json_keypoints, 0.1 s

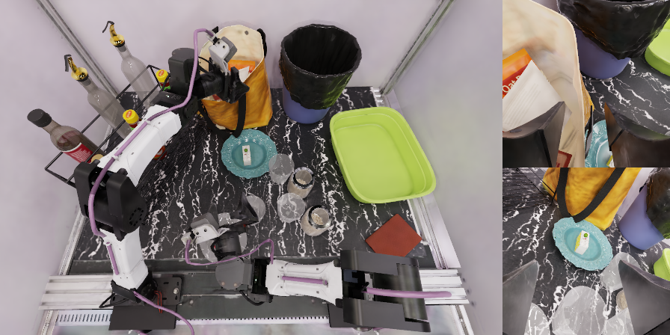R 211 59 194, 98 22 2, 18 -87 45, 86. L 554 21 266, 61 -75 -23, -77 -63 2, 45. Camera 28 -13 780, 43 1 -90, -1 -100 -2
{"right": {"points": [93.5, 33.1, 192.1, 200.8, 105.6, 170.4, 220.5, 12.6, 218.3]}, "left": {"points": [480.3, 112.0, 293.6, 528.8, 0.7, 266.6, 579.1, 42.1, 265.0]}}

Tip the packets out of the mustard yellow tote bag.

{"left": {"points": [485.7, 106.0, 277.9, 536.2, -4.6, 251.9, 585.7, 37.4, 250.4]}}
